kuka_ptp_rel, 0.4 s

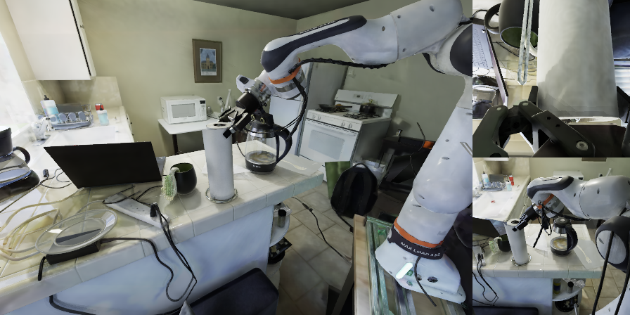R joints -20 -2 23 -116 59 131 -90, 638 157 575, 40 66 -63, -86 51 -1, 81. Camera 269 674 771, 46 -79 -42, -86 -51 1

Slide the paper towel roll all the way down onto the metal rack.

PTP_REL {A1 0.31, A2 0.01, A3 -0.28, A4 -0.01, A5 0.02, A6 0.02, A7 -0.02}
GRIP(40.2)
